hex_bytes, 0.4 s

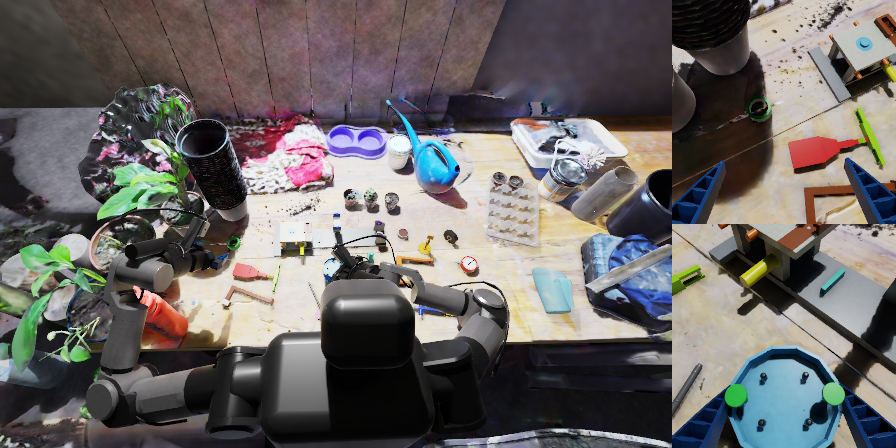R 3 1112 480, -53 70 48, 68 2 73, 78. L -364 953 467, 25 76 60, 93 0 -38, 89. Camera 1154, 1 86 51, 100 -1 0

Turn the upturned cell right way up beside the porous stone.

74A7F08B080780A7E8A168008008008008008001CB
